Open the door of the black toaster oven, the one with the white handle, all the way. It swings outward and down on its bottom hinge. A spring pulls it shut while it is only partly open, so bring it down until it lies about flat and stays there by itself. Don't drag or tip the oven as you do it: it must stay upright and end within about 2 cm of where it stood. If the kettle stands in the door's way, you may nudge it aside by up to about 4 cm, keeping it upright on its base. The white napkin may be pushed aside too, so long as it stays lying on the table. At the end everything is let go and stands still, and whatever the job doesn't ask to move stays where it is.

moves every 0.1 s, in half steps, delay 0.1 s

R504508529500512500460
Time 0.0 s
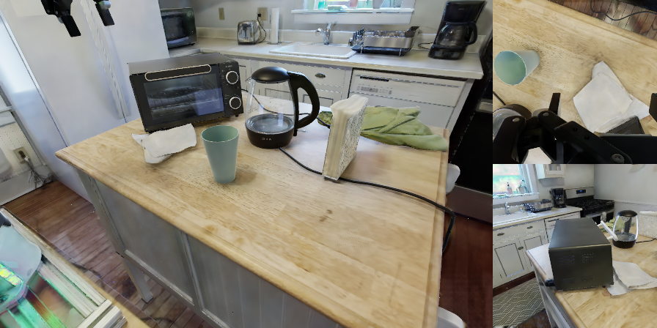C534 R424515388520598494406521526088e359449285

R510518557502524501460
R512524579501532503460
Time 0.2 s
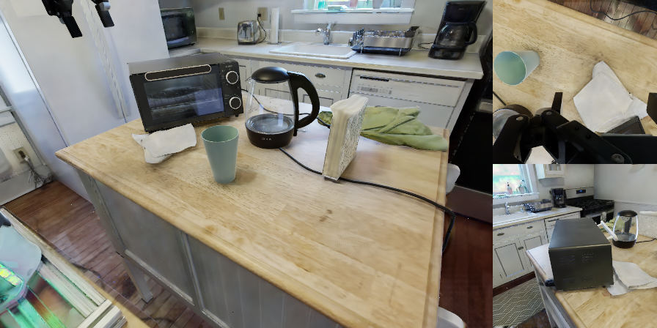C534 R424515389520598494406521528079e359449285

R514526596501538504462
R519526607501542504472
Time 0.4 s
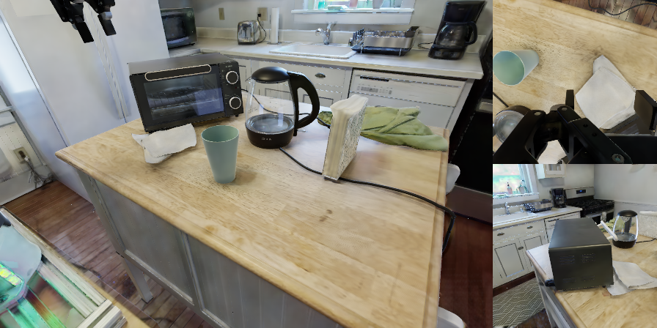C534 R424517393520598493409521535059e361447289

R520524609501542504482
R520524611500542506493
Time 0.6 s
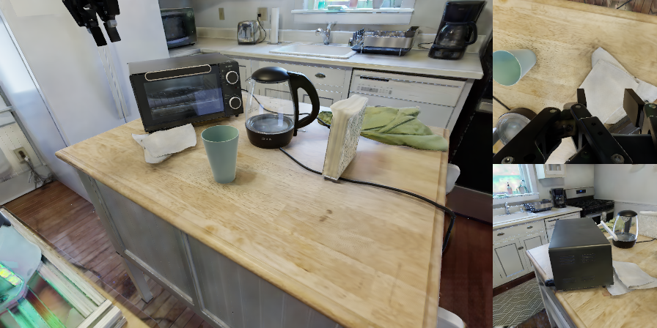C534 R425520400519598492412521544039e363444296

R519524613502542507500
R518522610502542507500
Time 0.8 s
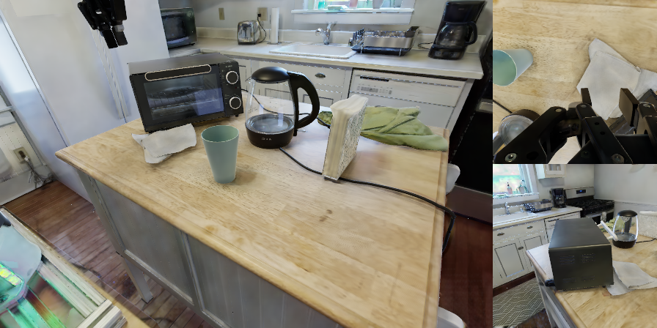C534 R426522406518598490417520552036e367442304

R518522610502542505500
R517522612502542505500
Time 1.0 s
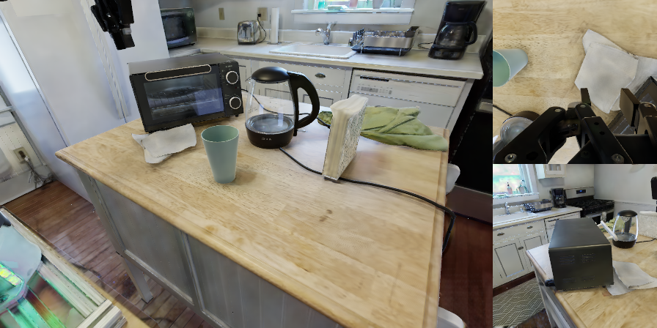C534 R427524413516598489422519560036e370440311

R516522610502542505500
R518524610502542505500
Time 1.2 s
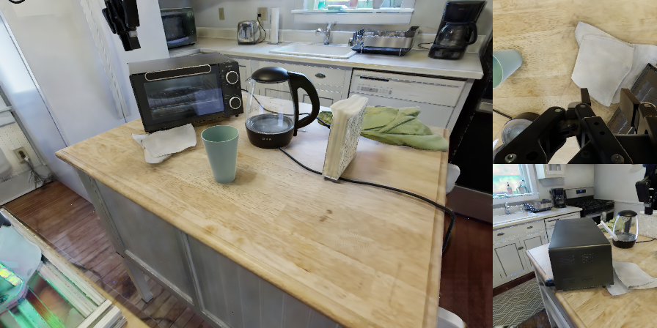C534 R428526420514598488429518568036e374440318

R518524610502542505500
R520522605502540505500
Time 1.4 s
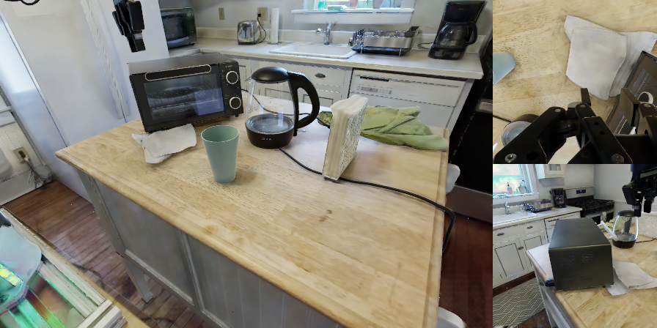C534 R429528427512599488435517574036e378440325

R517514583501530504500
R517512570501526504500
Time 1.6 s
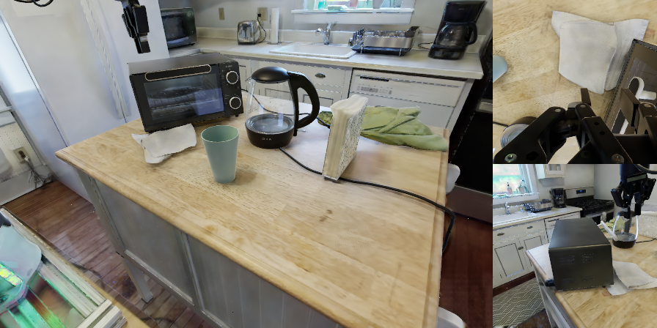C534 R429530433510599488442516580036e382441331

R515508559499524502500
R511504553499522502500
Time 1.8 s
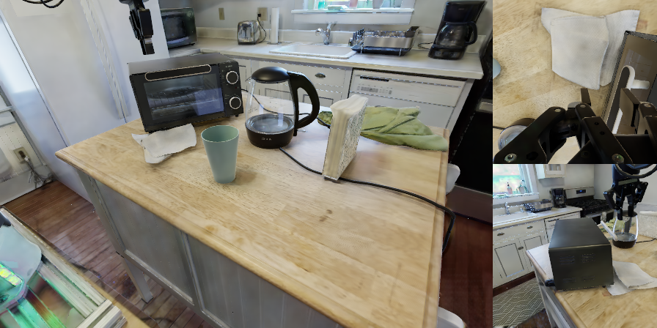C534 R430531438508599488447514583036e386442335

R509502546497520501500
R507502539497516501500
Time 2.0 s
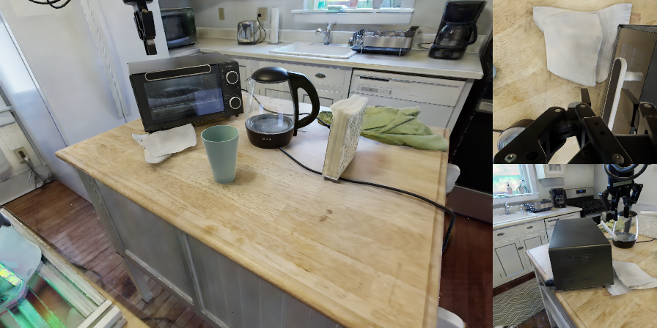C534 R431532441507599489451514586036e387442338

R508500531496514501500
R508500526496512501500
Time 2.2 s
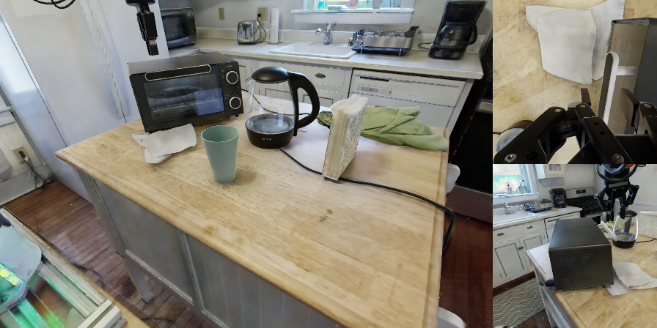C534 R431533444506599489454513588036e389443340

R507498522496512501500
R507498522496510501500
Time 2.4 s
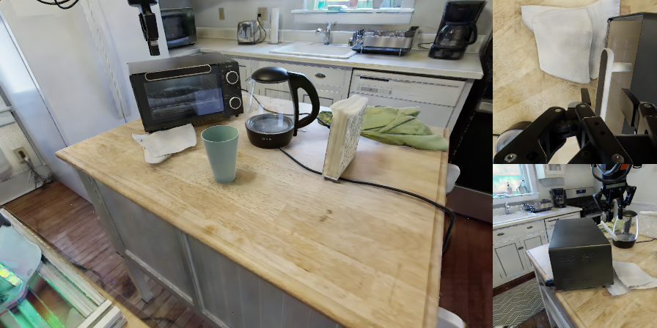C534 R432534446506599489456512589036e390444342

R506498519496510501500
R503496514494508498500
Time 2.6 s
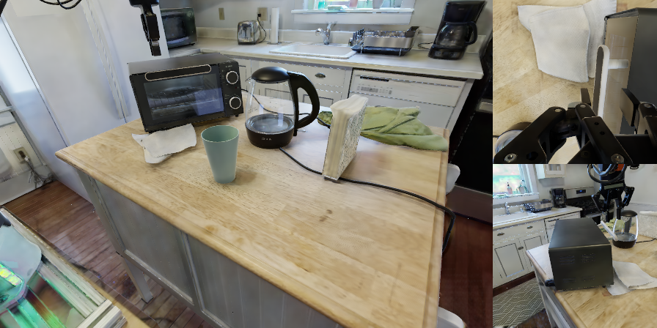C534 R432534447505599489458512590036e391444343

R503494510494506498500
R501492504494504498500
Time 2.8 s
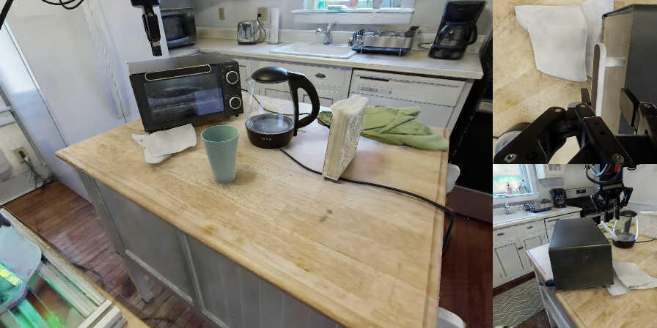C534 R432534448505599489459512590036e392445344

R501492503
R502492501
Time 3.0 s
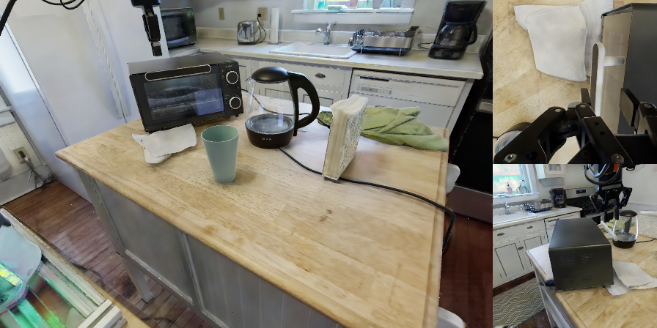C534 R432534449505599489459512591036e392445344

R502492501
R501494503
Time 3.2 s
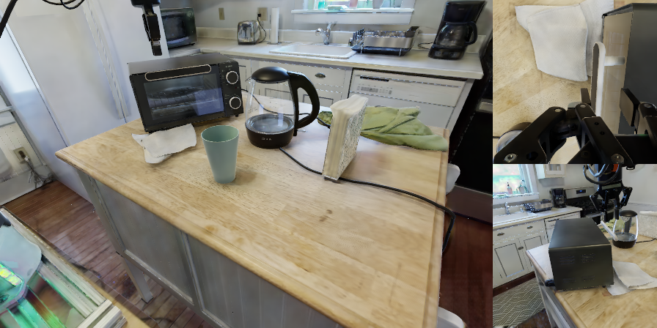C534 R432534448505599488460513591036e392445344

hold
hold
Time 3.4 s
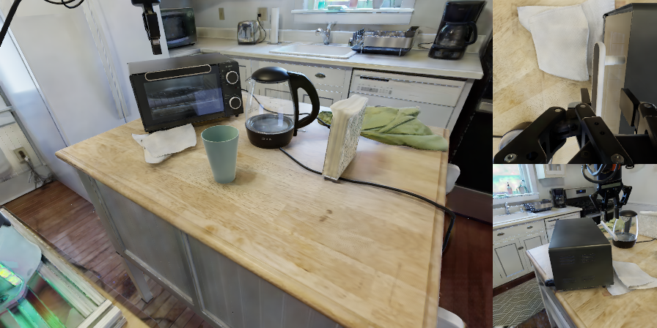C534 R432533449506599487460514591036e392445345

hold
hold
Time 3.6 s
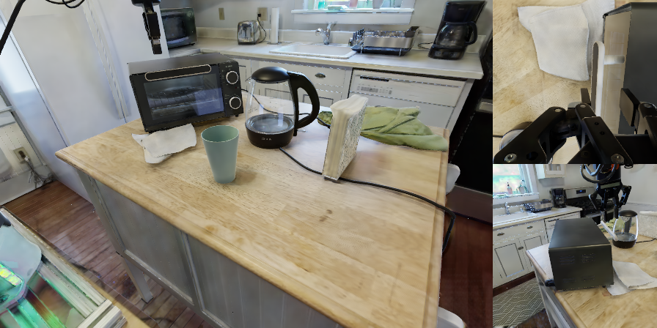C534 R432533449506599487461515591036e392445345

hold
hold
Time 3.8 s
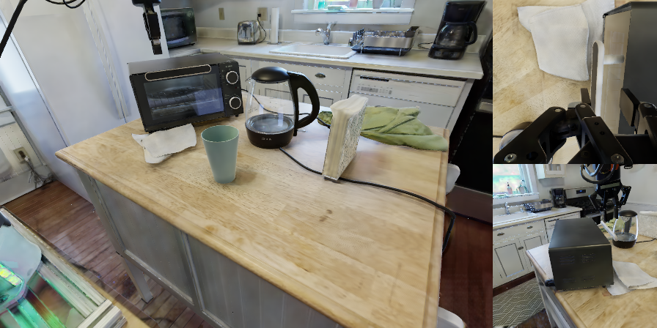C534 R432533449505599486461515591036e393446346

hold
R501528490
R505558485
R505558485
R507566487
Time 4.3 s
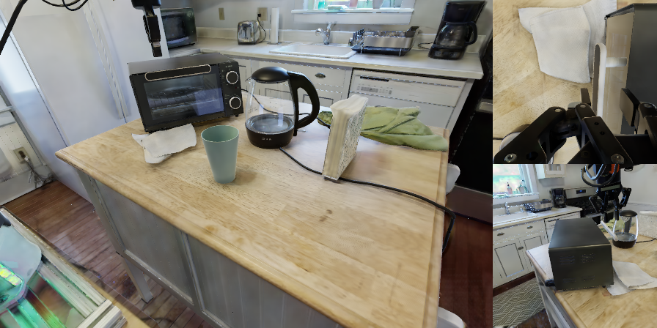C534 R432536448505599485460516590036e393446346

R510566489
R509562493
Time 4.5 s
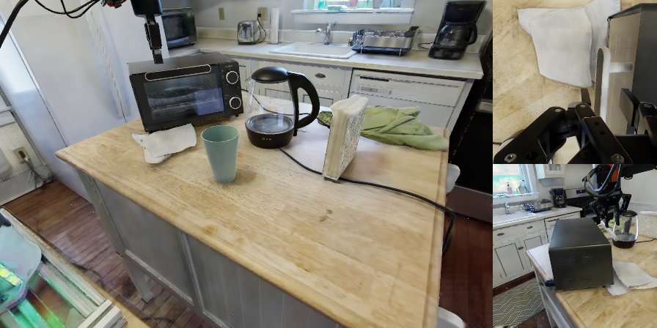C534 R432541447505599484460516590036e393446347

R508558494
R508540496504500499464
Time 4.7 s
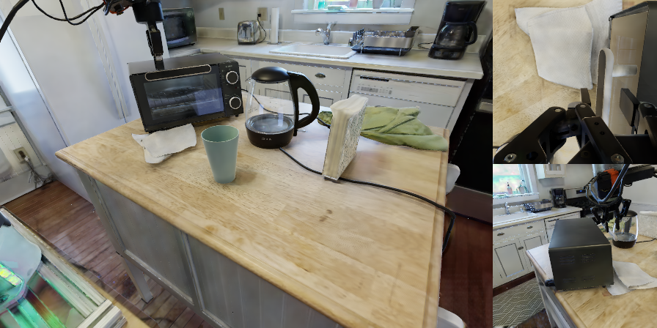C534 R432545447505599484460516590036e394446347

R507524498505500498464
R507512498507500498467
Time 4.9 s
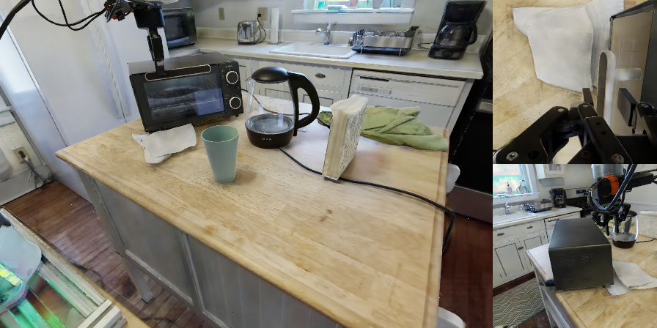C534 R432547447505599484460517590027e394447348

R507508498507500498478
R507508498505500498488
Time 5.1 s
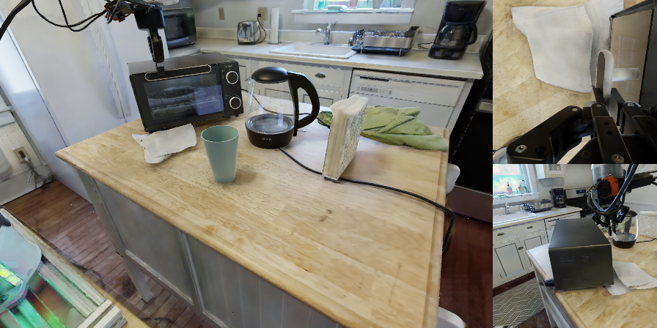C534 R432548447505599484460516590012e394447348

R505508498505500498489
R505508498505500498489
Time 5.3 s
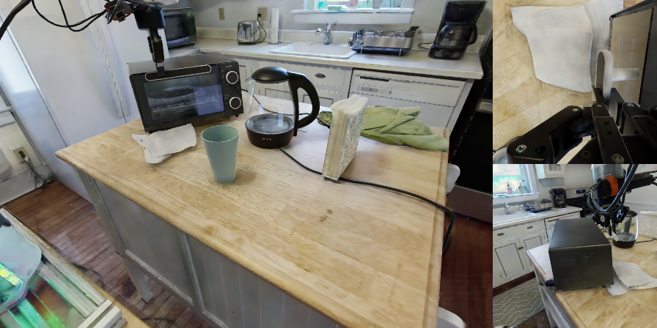C534 R432548447505599484460516590011e394447348

R505508498504500499488
R505508498
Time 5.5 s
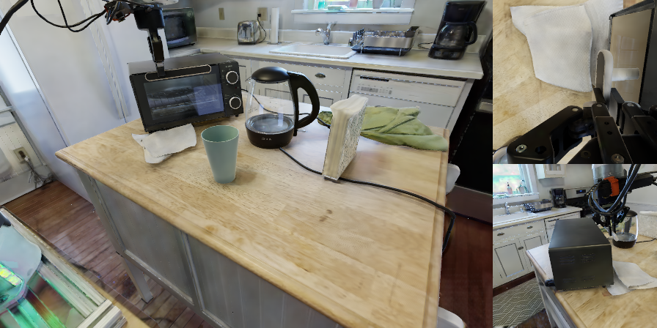C534 R433548447505599485460516590011e394446347

R504506499
R504506499
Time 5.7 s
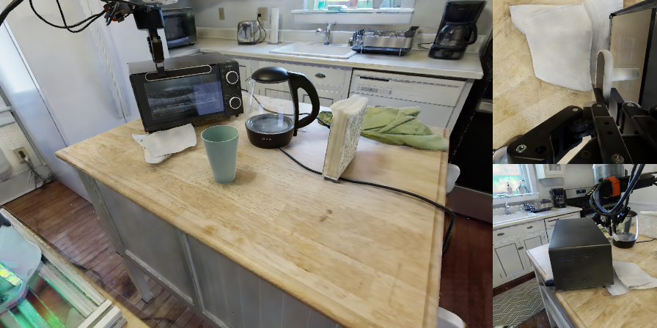C534 R433548447506599486460515591011e394446347

R504506501
R510508489505500504490
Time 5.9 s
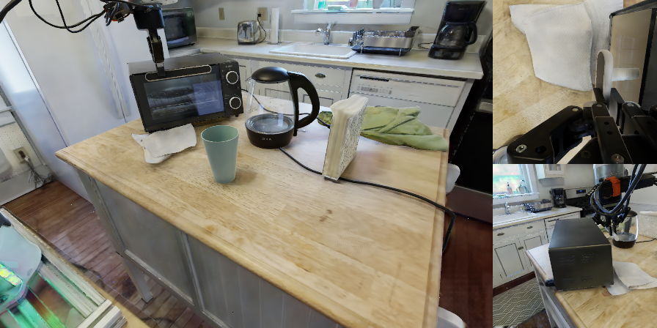C534 R433548446506599486460515591011e393446346

R515510476511500506490
R526518450518500509490
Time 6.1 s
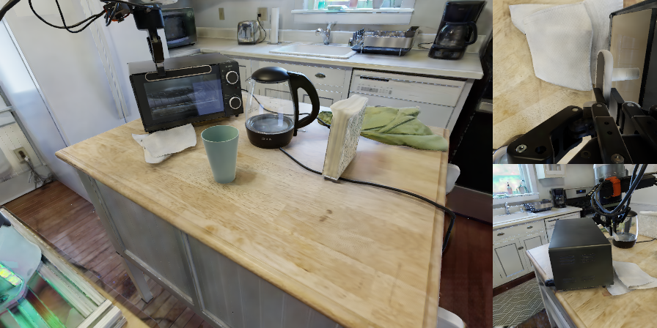C534 R433548446506599487460514591011e393446346

R536524428523500513490
R536524430519500511490
